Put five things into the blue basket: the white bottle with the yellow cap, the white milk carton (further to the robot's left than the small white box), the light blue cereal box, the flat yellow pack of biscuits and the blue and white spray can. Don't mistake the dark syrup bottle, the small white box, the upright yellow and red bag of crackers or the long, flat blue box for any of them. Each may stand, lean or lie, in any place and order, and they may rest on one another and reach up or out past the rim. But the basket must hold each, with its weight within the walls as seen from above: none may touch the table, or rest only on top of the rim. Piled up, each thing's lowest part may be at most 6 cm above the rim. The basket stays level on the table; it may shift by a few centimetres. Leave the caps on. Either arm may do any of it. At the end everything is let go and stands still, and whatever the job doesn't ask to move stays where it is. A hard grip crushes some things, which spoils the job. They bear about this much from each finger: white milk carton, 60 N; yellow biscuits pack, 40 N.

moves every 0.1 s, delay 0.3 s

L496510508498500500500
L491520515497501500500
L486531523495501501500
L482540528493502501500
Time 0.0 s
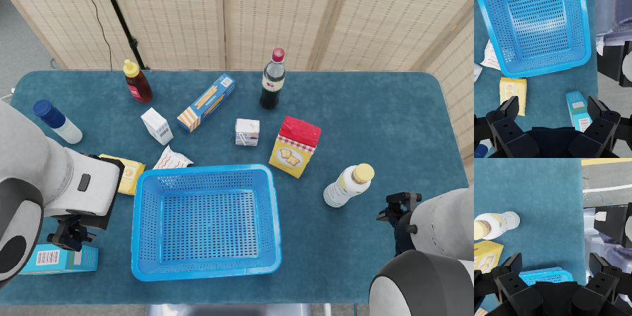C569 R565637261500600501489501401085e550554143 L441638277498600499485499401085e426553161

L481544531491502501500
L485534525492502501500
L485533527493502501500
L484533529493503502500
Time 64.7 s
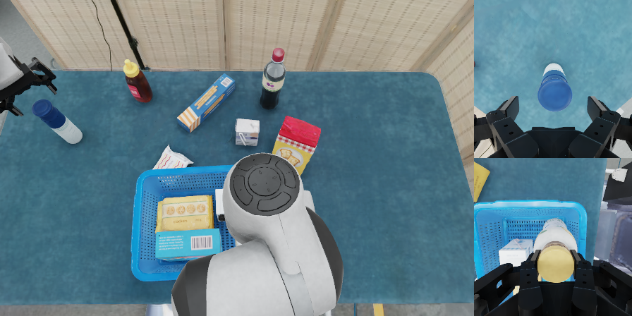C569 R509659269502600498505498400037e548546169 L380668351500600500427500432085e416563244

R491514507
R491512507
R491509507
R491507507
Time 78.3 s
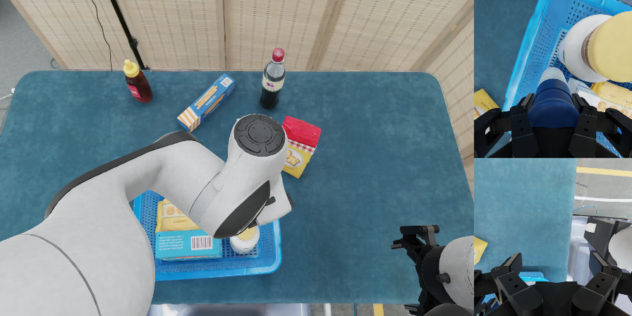C569 R571638249500600500505500400085e552561131 L510677290501600497409500459047e445549217

L501506507503499501490
L501507506503499501490
L500507507503498501490
L500505507504498502490
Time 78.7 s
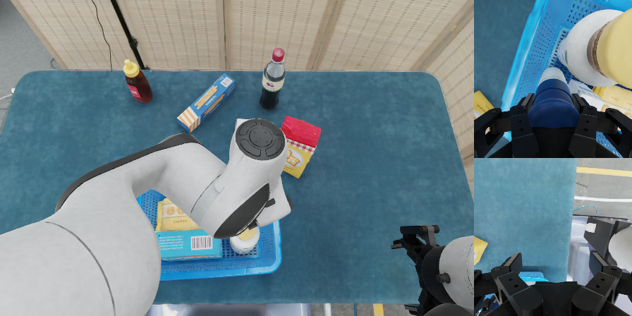C569 R571638249500600500505500400085e552561131 L511680290501600497409500459047e446550219

L500502507504498502490
L500500507503498502490
L500498507503498501490
L500498507503498501490
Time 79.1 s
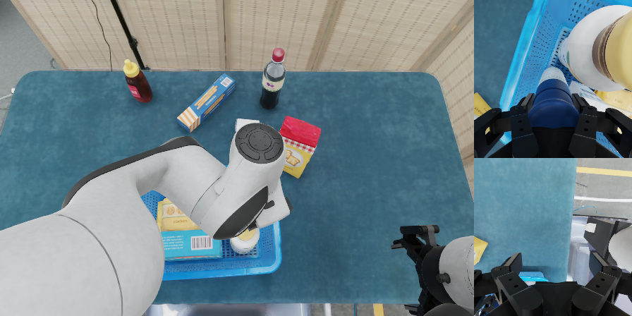C569 R571638249500600500505500400085e552561131 L511683290501600497409500459047e446551221

L500498507503498501490
L500498506503499501490
L500498504
L501498502
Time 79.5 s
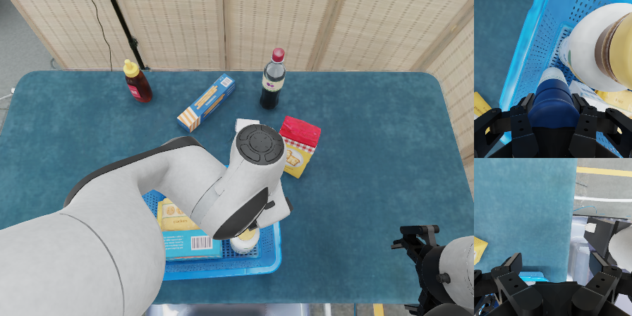C569 R571638249500600500505500400085e552561131 L511683291501600498409500458047e446551221

L500498501
L500498501
L500498501
hold
